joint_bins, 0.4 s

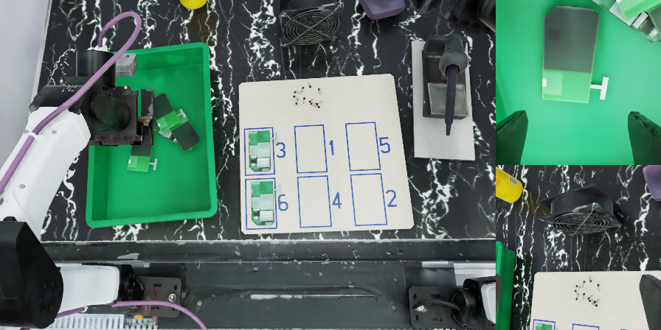R joints 9 81 81 -23 -11 28, 418 -190 331, 87 33 -38, 11 -86 -49, 88. L joints -1 85 58 -44 -2 -1, 291 308 92, 33 4 -94, 1 -100 -4, 63. Camera 3 11 850, 29 9 -95, 4 -100 -8

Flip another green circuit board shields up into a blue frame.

128 128 128 128 128 128 255 132 135 112 150 130 133 184
